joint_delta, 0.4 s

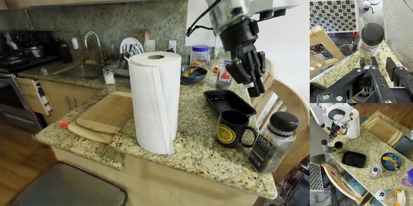R joints 27 0 -7 -104 12 73 21, 366 193 214, -56 1 -83, 3 100 -1, 19. Camera 248 589 388, 69 -50 -52, -60 -80 -3

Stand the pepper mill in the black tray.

R518275547285451659559499
